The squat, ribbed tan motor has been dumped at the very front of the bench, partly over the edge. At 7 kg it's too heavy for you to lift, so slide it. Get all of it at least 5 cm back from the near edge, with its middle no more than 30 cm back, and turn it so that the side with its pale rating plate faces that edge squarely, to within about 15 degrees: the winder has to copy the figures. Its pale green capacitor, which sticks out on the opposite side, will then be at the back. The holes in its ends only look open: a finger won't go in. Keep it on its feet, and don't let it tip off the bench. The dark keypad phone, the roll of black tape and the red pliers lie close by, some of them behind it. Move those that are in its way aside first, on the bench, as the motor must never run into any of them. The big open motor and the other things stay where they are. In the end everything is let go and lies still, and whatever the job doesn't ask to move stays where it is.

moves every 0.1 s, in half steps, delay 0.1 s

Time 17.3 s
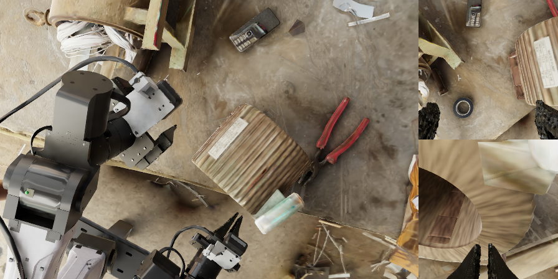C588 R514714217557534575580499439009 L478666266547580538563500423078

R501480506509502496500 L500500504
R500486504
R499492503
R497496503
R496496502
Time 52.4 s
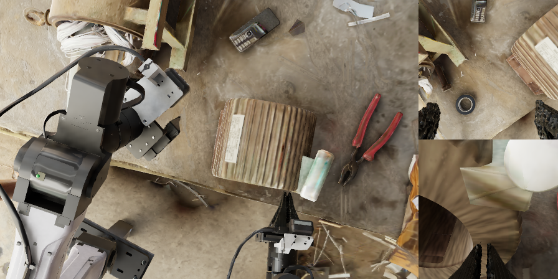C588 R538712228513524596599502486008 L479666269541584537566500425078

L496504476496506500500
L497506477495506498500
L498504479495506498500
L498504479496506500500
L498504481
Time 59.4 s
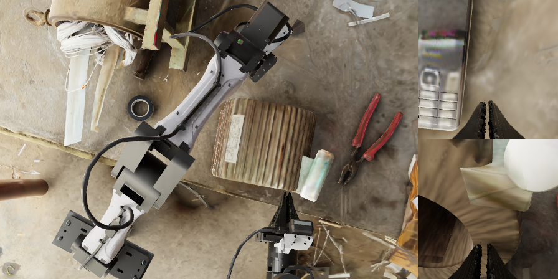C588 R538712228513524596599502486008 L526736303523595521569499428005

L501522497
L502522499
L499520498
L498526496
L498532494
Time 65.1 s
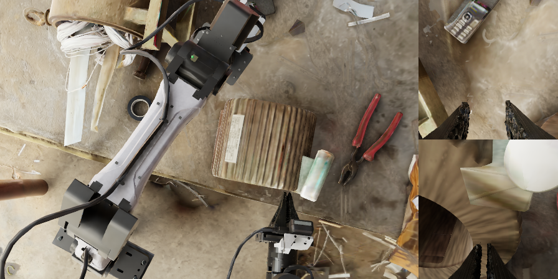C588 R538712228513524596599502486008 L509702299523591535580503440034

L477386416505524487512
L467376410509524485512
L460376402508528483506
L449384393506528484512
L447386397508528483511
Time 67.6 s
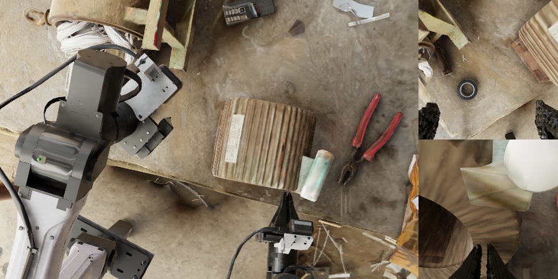C588 R538712228513524596599502486008 L475671269534589530568499427078

L517456460513516486500
L516460462511514486500
L513470470509510490500
L510484483503506492500
L506498493
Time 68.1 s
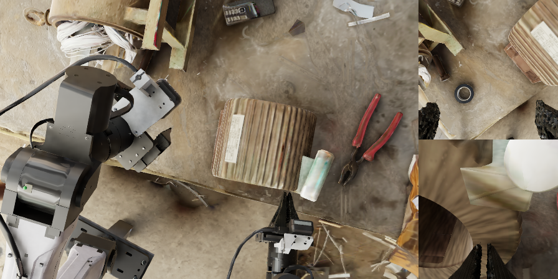C588 R538712228513524596599502486008 L476665264541585534564500423078

L504504498
L503504501
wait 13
R501502502497498497500
R501508508494498496500
R501484522505496496500
R495460535515492495500
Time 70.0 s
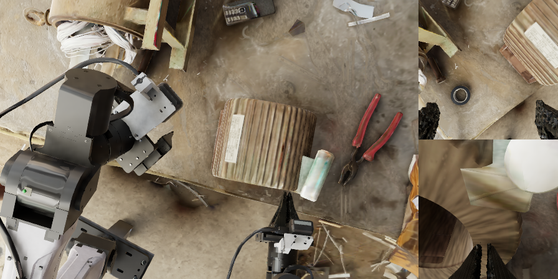C588 R538712228513524596599502486008 L477665264542585532563498423078

R498442540524490496500
R499426544531488495500
R501424548533484495500
R499426553533480495500
R497426547533476495500
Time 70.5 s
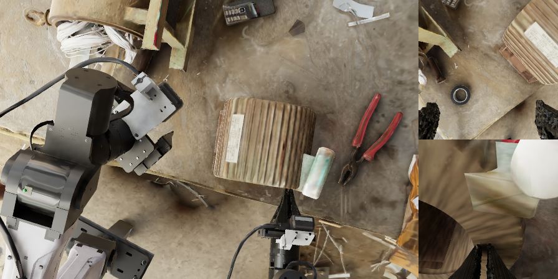C588 R539711230511522597599501488008 L477665264542585532563498423078

R499424553534474492500
R499430559535470491500
R502424571539462490500
R510424574538462488500
R502416569537458486500
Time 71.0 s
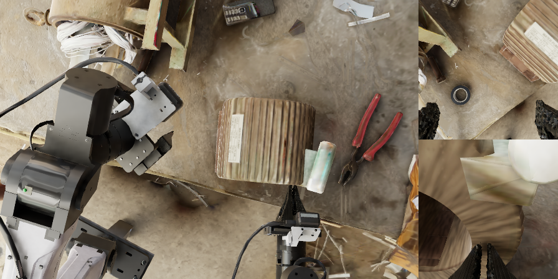C588 R540713232506521597600500493008 L477666264542585532563498423079

R509418572537456486500
R502412571539454483500
R514418577539454483500
R506412580540454481500
R519422583536454482500
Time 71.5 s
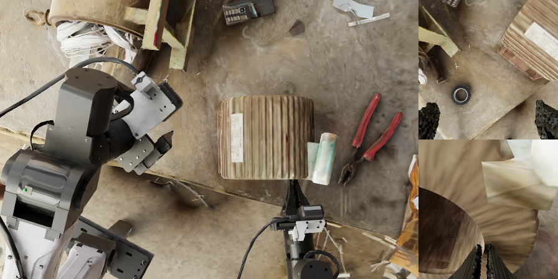C588 R542713237493518598600500507008 L477666264542585532563498423079

R506432565530464485500
R497438558527466486500
R496446567525462487500
R496452567521468489500
R492458558518470490500
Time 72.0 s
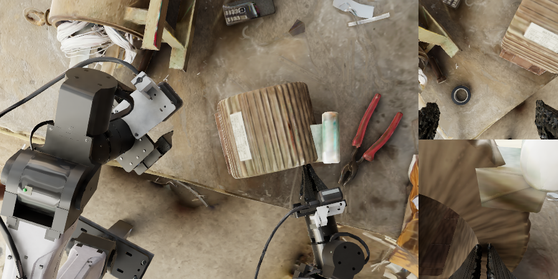C588 R548712243479515597598499521008 L477666264542585533563498423078

R491460569518464490500
R495470574514464492500
R488472584514460492500
R485480565508468494500
R477488547505470496500
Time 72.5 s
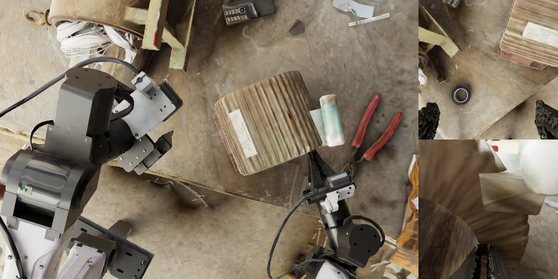C588 R550711250469511594595497532008 L477666264542585533564498423079

R471492554503466497500
R466494552501468497500
R459498557499466498500
R462500562497464499500
R448498581497454499500
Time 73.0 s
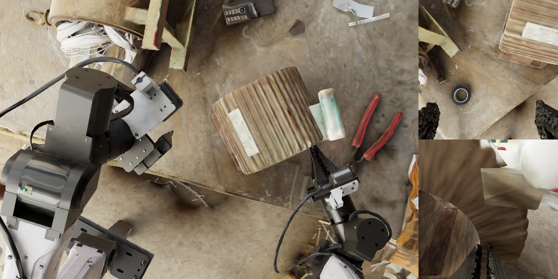C588 R551712252463511592593497538008 L477666264542585533564498423079

R459496581497454499500
R500500500500500500500
R500500500500500500500
R493502468500510500500
R494500470498510501500
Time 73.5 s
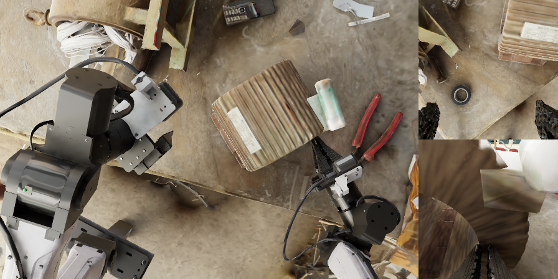C588 R551713255456511589589497545008 L477666264542585533564498423079

R501486487502506499500
R505480496504504498500
R502488495
R502492495
R502492495
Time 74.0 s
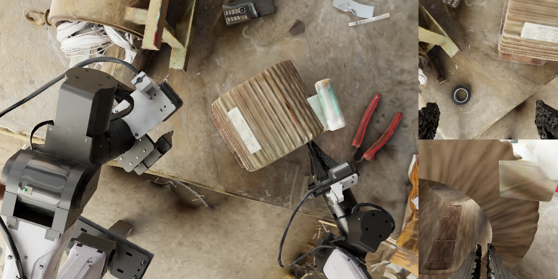C588 R550712253457511590590496543008 L477666264542585533564498423079

R502494495
hold
R499504498
R499506498
R500506500
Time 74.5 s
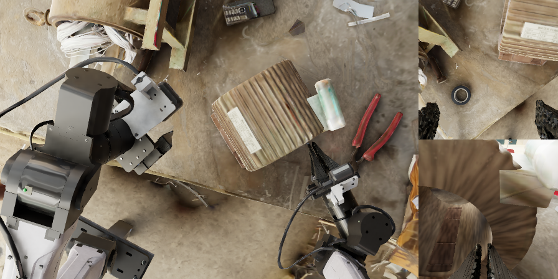C588 R550711253458511590590495542008 L477666264542585533564498423079

hold
hold
R512502502493496505500
R521502504491490508500
R519500514490488507500
R512494523493486503500
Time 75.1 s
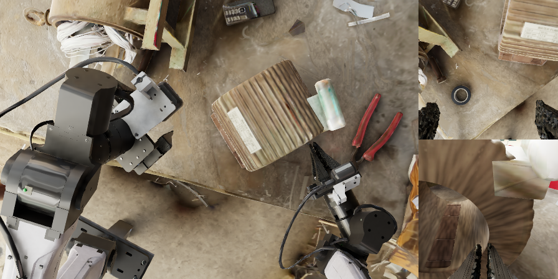C588 R552712253458513590591498542008 L477666264542585533564498423079

R492494521496484502500
R478496520499482498500
R473494518503482497500
R469492524505480496500
R468496527505478496500
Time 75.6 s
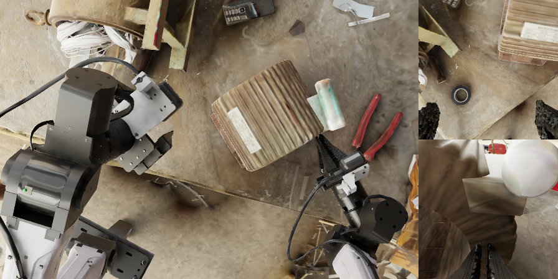C588 R553710257455513588589500545008 L477666264542585533564498423079

R469500529504478494500
R464498537506476493500
R459498546506474493500
R456498554506472493500
R449496559508472492500
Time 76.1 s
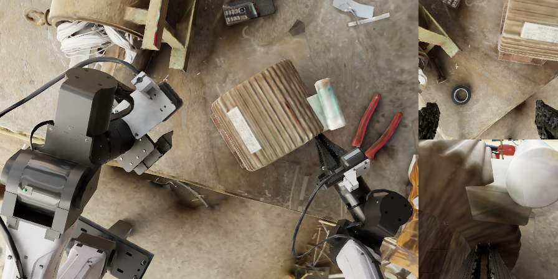C588 R553709258449513585586500551008 L477666264542585533564498423079

R438498568508468492500
R441496576508464494500
R438496568508468494500
R431498563507468495500
R427500562506470493500
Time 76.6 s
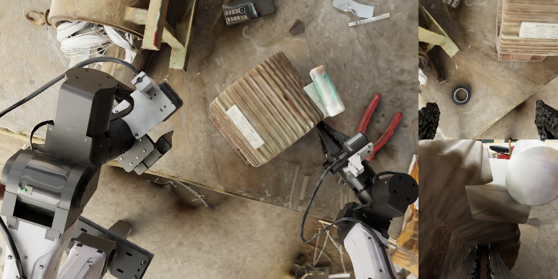C588 R553709265441512580580501559008 L477666264542585533564498423079

R420500563506468493500
R416500563506468493500
R410502563507468495500
R405502563507468495500
R400504561507466495500
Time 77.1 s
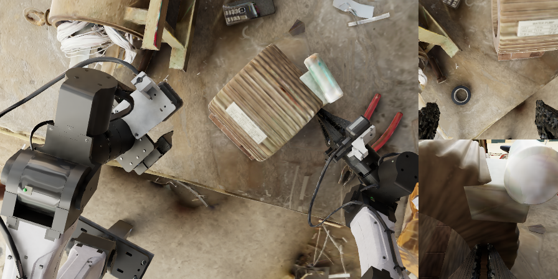C588 R553709270436513575576501565008 L477666264542585533564498423079

R395504559507464495500
R378506561506460493500
R379504568507458495500
R378506555505460496500
R372510542503458497500
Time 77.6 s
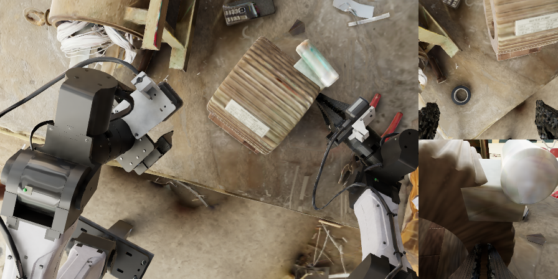C588 R552709277432513572573500569008 L477666264542585533564498423079

R353506548503454497500
R365504550506454498500
R364506537503456497500
R357508532501452497500
R334506535501448497500
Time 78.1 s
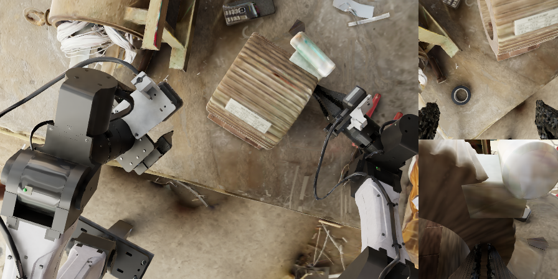C588 R551710281429515569570502571008 L477666264542585533564498423079

R352502531504452498500
R350508511504456500500
R355500517504452500500
R358500514503448501500
R354496515503446503500
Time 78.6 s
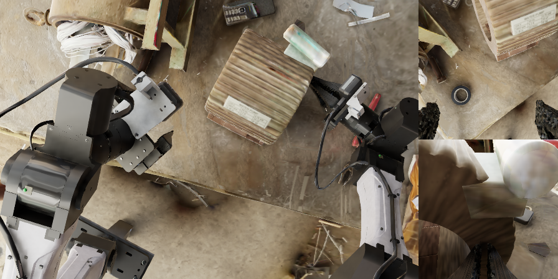C588 R550710286426519565566502575008 L477666264542585533564498423079

R354496511503450503500
R358498505506456504500
R355494506507452506500
R355494506507454506500
R355494506508454508500
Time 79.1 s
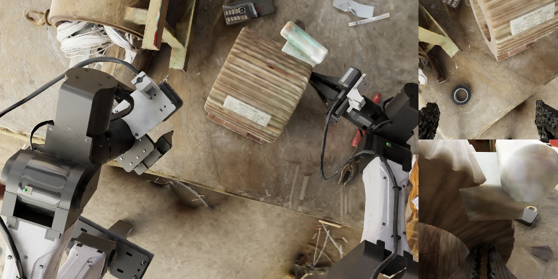C588 R549710287424521561563502578008 L477666264542585533564498423079

R357496501508458508500
R357496501509458507500
R357494501509458507500
R357494501509458507500
R357496501508458508500
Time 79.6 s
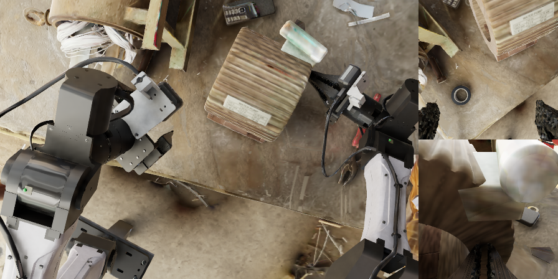C588 R549710288423522560562503578008 L477666264542585533564498423079

R357494501508458509500
R357494501508458509500
R357496501508458509500
R357496501508458509500
R357494501510458509500
R357494501508458509500
R500500500500500500500
hold
R491500500
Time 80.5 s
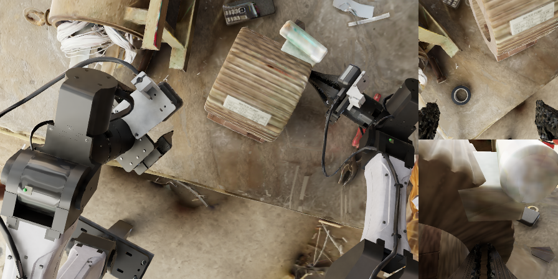C588 R549710288423522560562502578008 L477666264542585533564498423079

R485498500
R486498497
R486496497
R505488481497502497500
R523480464492510492500
R546460441486522489526
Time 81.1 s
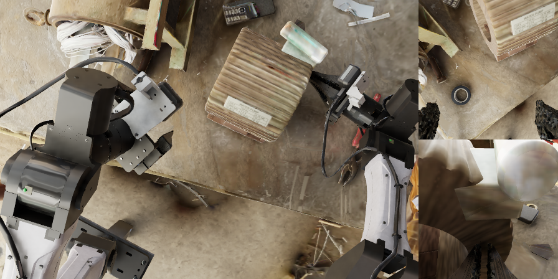C588 R549710286425525561563504577008 L477666264542585533564498423079

R565438428484530483526
R584426422482538479540
R586426421480540478527
R571444423475536483534
R560462428472532486521
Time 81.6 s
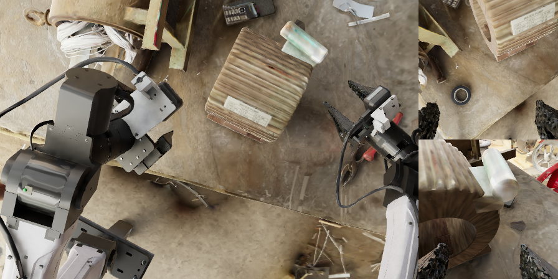C588 R560695275441536573577499563064 L477666264542585533564498423079

R539492448477522492511
R522512464481512497500
R510524478485506500500
R506522484488502503500
R505516487492500501500
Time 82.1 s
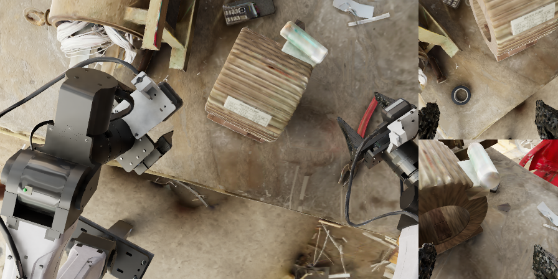C588 R566690269452545575584499554079 L477666264542585533564498423079

R505514487
R507510491
R507506495
R504504498
hold
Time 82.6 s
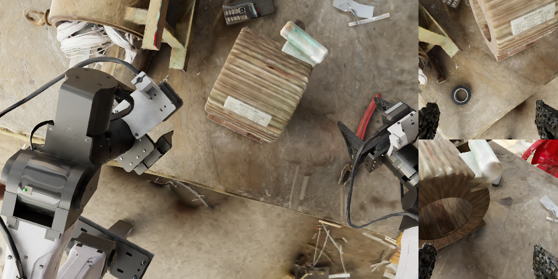C588 R566691267452547574584502554079 L477666264542585533564498423079

hold
hold
hold
hold
hold
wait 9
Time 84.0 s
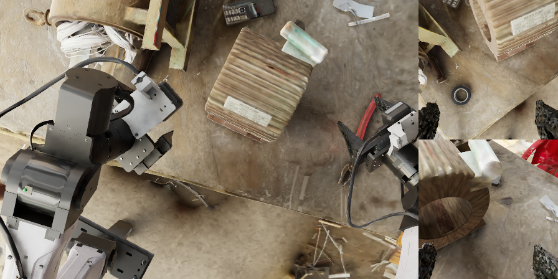C588 R567691267452547574584501554079 L477666264542585533564498423079

hold
hold
hold
hold
hold
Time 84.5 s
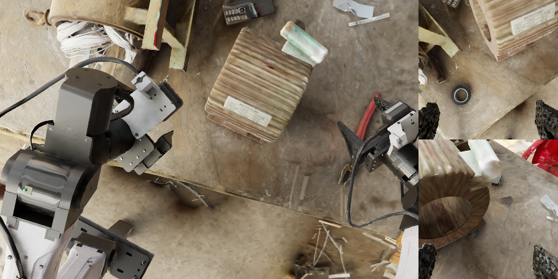C588 R567691267452547574584502554079 L477666264542585533564498423079

done
